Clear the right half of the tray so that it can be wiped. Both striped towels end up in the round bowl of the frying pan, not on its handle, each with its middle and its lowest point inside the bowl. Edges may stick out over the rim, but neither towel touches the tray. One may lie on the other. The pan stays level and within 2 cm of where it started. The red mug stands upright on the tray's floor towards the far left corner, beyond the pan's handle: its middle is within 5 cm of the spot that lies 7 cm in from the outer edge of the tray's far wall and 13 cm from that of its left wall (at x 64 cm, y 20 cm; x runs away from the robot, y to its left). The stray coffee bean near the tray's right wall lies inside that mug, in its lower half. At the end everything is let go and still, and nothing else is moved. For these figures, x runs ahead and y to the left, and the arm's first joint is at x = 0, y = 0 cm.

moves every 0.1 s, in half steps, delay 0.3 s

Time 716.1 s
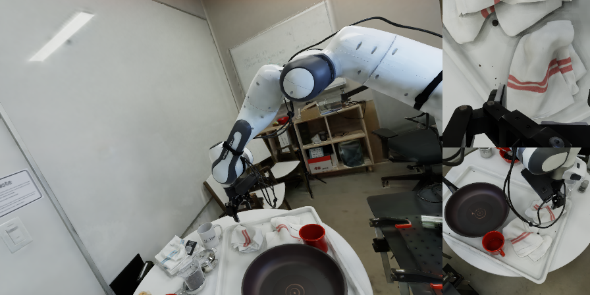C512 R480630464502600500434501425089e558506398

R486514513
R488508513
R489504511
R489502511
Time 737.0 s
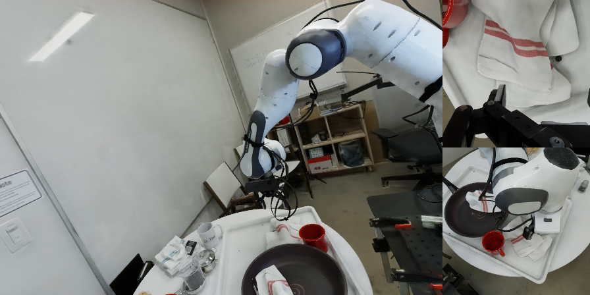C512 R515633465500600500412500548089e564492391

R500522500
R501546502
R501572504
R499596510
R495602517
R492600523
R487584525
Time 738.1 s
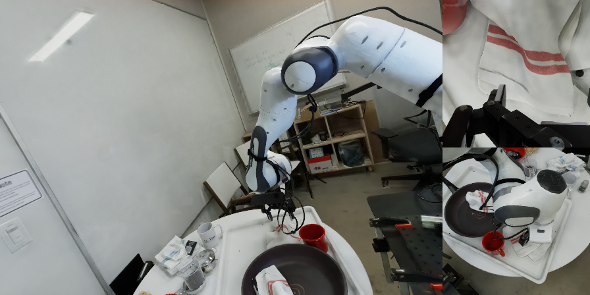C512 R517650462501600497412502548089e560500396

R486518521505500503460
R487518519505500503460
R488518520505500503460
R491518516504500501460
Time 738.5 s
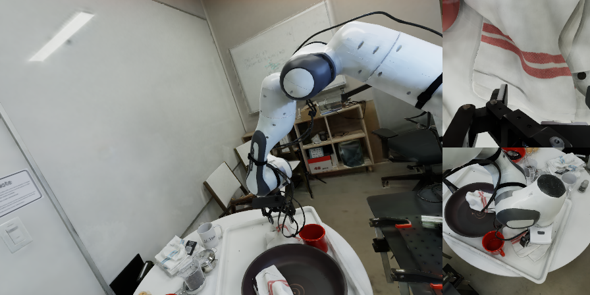C512 R516652463501600497412502548074e559503397

R495514511502500501460
R497512505500500500460
R502514499501500498464
R503512497501500498464
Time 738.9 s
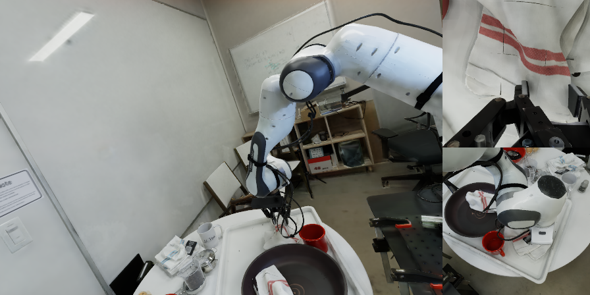C512 R515652466499600500412500548036e559504398

R503512497501500498464
R503510497
R503510497
R503510497
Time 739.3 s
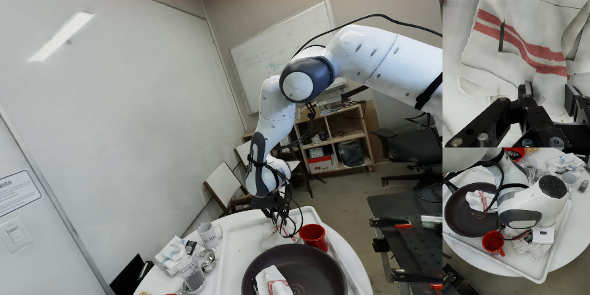C512 R515652466499600500412499548036e559504398

R503510497
R503490497
R503468497
R505428497
R505390495
R509354484
R513332468495500495490
R518326449493502494490
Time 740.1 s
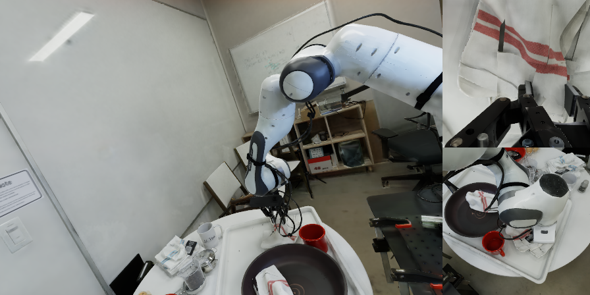C512 R513648468498600501412498548036e560501396

R524370449493504494490
R528376441495504495490
R530378436495504495490
R529368431496504493490
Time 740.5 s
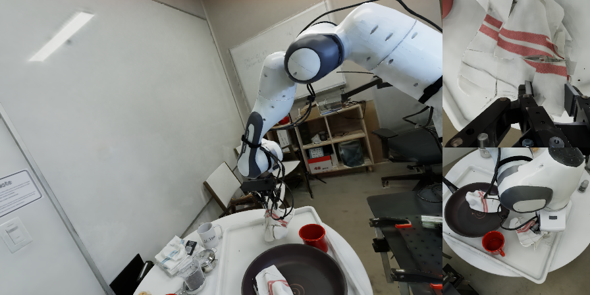C512 R510627468497600502411497546036e565491390

R527394439495504495490
R528428450495504495490
R533462461495504495490
R535484470496506493490
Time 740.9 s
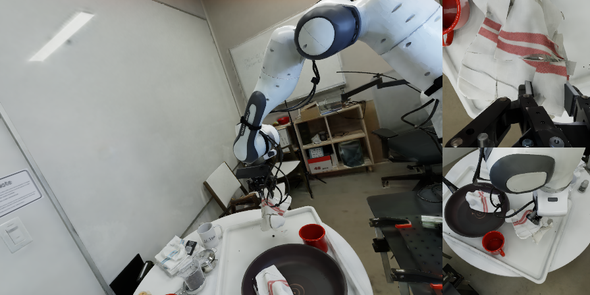C512 R509612463497600502411497546036e572482385

R533492476496506493490
R529490477496504493490
R522486479497504495490
R512486485
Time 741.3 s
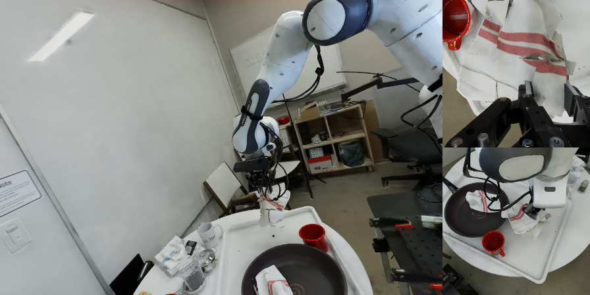C512 R511609461497600501412497547036e576479382

R506488491
R503494497
hold
R499504502
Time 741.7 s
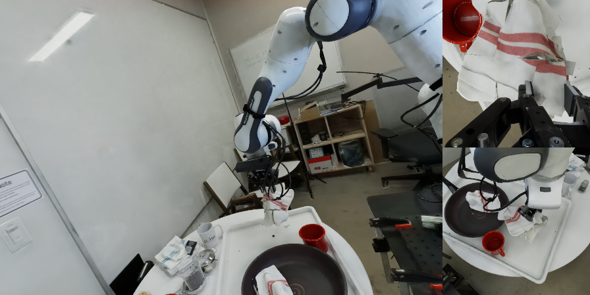C512 R514607458500600500412500548035e577477381

R497504503
R497504503
R497504503
R497504503
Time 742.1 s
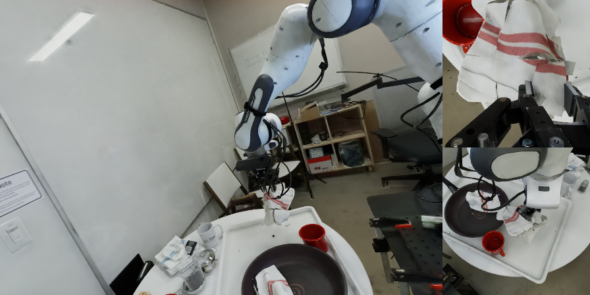C512 R514607458499600499413500549035e578477381

R497504503
R497504503
R497504503
R497504503
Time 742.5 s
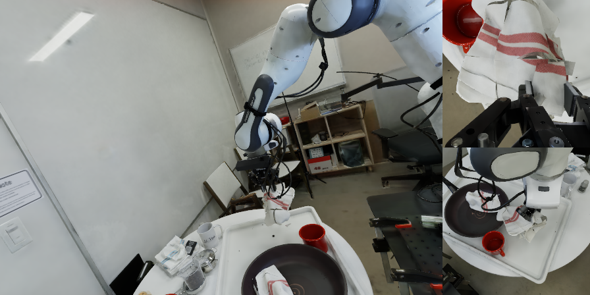C512 R514607458499600499413500549035e578477381

R497504503
R495502505
R495500505
R495500505
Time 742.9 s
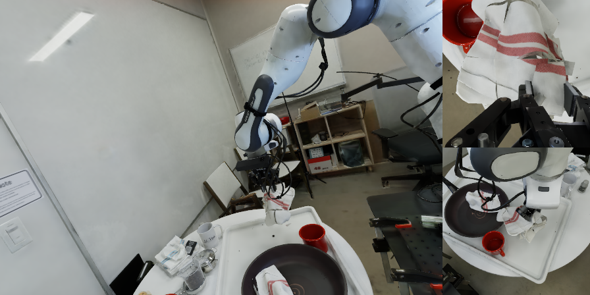C512 R514607457500600499413500549035e578477381

R495500503
R497500503
hold
hold
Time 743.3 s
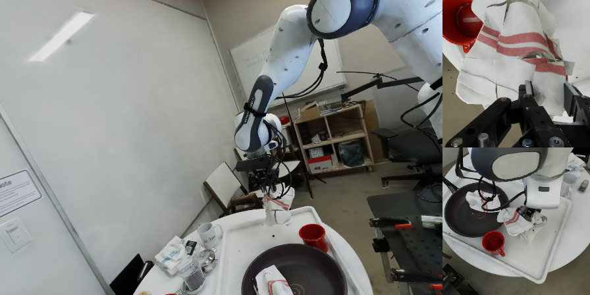C512 R514607458500600500413500549035e578477381

R491494473500492500490
R484486444500486500490
R485486442500486500490
R485480424498482501490
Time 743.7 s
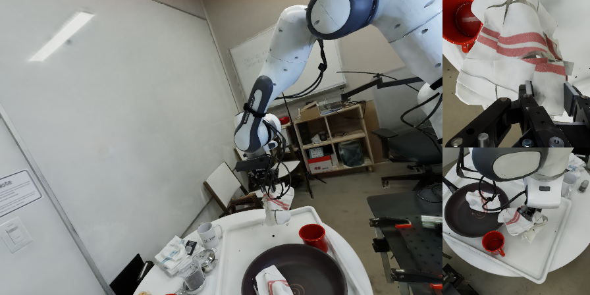C512 R513607458500600500412500548035e577477381

R491476412498478501490
R494472401498472501490
R501474419498478501490
R502476418497476503490
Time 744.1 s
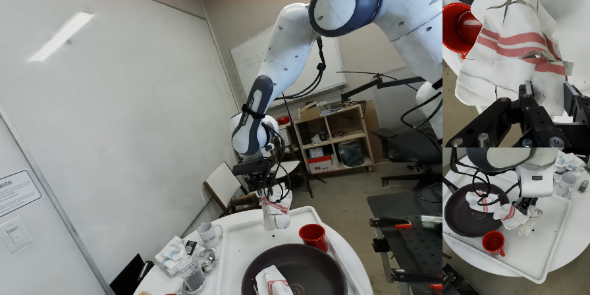C512 R509606450501600500408501539035e578476378

R501478413499470504490
R501480411499468504490
R495484403499462504490
R494486399499460504490
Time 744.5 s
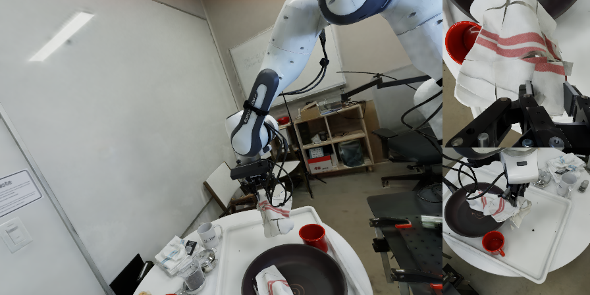C512 R506604438502600500404502528035e581473375

R495488412499462504490
R495490412499462504490
R495490410498460506490
R496492416498464506490
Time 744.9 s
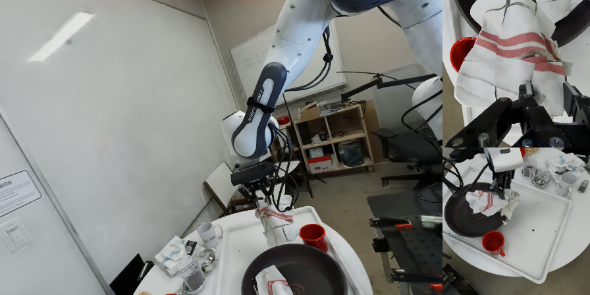C512 R502603425502600500401502510034e584471372

R495492412499464504490
R494494409499464504490
R493496405499462504490
R494514407499466504490
